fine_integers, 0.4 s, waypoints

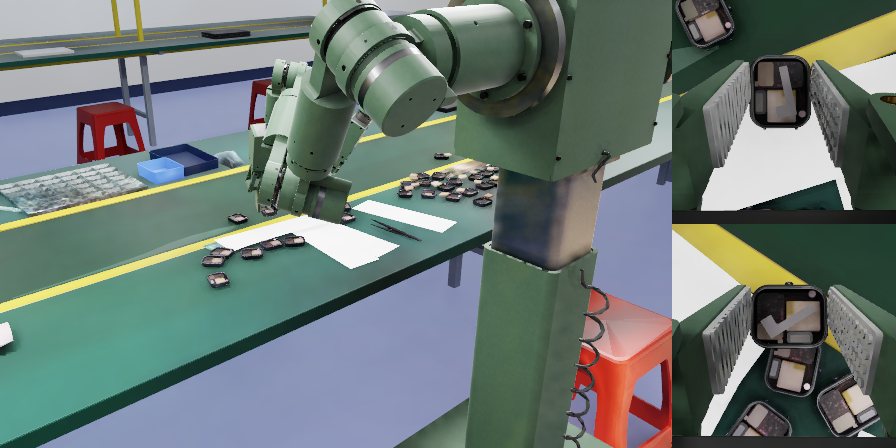R 588 27 56, 43 29 -86, 57 -82 0, 43. L 595 158 60, 39 -15 -91, -36 -93 0, 35. Camera -527 918 584, 70 -60 -39, -65 -76 0
58790,2703,5589,-27487,-8648,-7674,4347,59465,15833,5966,29399,-5438,6463,3514

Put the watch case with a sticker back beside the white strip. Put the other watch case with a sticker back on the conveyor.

60453,1285,5023,-27787,-8001,-7761,3351,60914,14475,5559,29297,-5735,6433,2417
